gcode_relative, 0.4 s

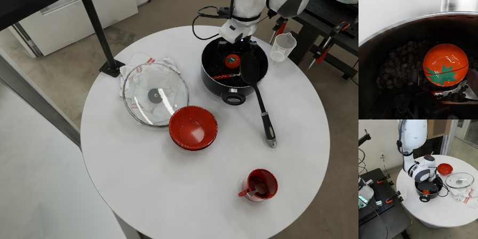R 442 -134 48, 0 0 -100, -69 73 0, 67. Camera 1010 170 758, -30 -33 -90, -73 68 -1

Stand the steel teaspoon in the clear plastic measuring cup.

G91 G1 X7.8 Y7.8 Z83.0 A0.5 B-0.4 C-0.9 S67.6
